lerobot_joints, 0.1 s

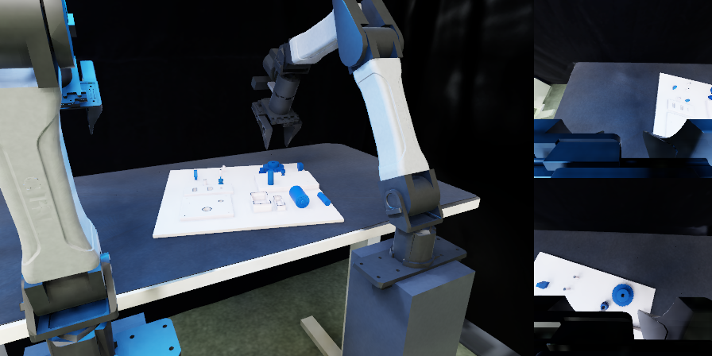R joints 1 119 100 -40 0 0, 487 -242 90, 52 1 -85, 2 -100 -1, 60. L joints 0 72 70 -42 0 -1, 329 249 209, 71 0 -70, 1 -100 1, 74. Camera -364 195 344, 85 -40 -35, -43 -90 -1
{"right_j1.pos": 0.7, "right_j2.pos": 118.8, "right_j3.pos": 100.4, "right_j4.pos": -40.3, "right_j5.pos": -0.2, "right_j6.pos": 0.0, "right_grip.pos": 80, "left_j1.pos": -0.3, "left_j2.pos": 72.3, "left_j3.pos": 70.1, "left_j4.pos": -42.4, "left_j5.pos": -0.2, "left_j6.pos": -1.0, "left_grip.pos": 100}

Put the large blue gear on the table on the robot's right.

{"right_j1.pos": 0.7, "right_j2.pos": 119.6, "right_j3.pos": 100.3, "right_j4.pos": -41.7, "right_j5.pos": 0.3, "right_j6.pos": -0.3, "right_grip.pos": 80, "left_j1.pos": -0.3, "left_j2.pos": 72.3, "left_j3.pos": 70.1, "left_j4.pos": -42.4, "left_j5.pos": -0.2, "left_j6.pos": -1.0, "left_grip.pos": 100}
